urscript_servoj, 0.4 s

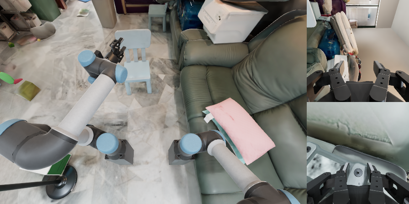R joints -348 -41 85 -177 -88 -11, -792 -563 508, -64 -17 -75, -37 93 10, 35. L joints -204 -109 109 -6 92 92, 519 161 954, 90 -42 11, -11 2 99, 58. Camera -181 -29 1494, 49 1 -87, 1 -100 0
servoj([-6.0735, -0.7135, 1.4918, -3.0811, -1.5398, -0.1946]) # right
rq_move(150) # right
servoj([-3.5520, -1.8960, 1.8962, -0.1031, 1.5986, 1.5975]) # left
rq_move(81) # left

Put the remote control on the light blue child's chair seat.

servoj([-6.0731, -0.7120, 1.4891, -3.0796, -1.5408, -0.1946]) # right
rq_move(254) # right
rq_move(80) # left
